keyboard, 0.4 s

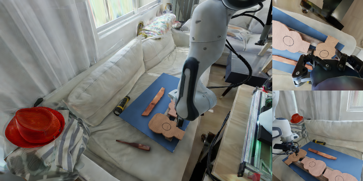R 217 696 448, 0 100 0, -22 0 -98, 89. Camera 856, -5 68 73, 100 7 0

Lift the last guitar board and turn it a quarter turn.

> a2 s18 e10
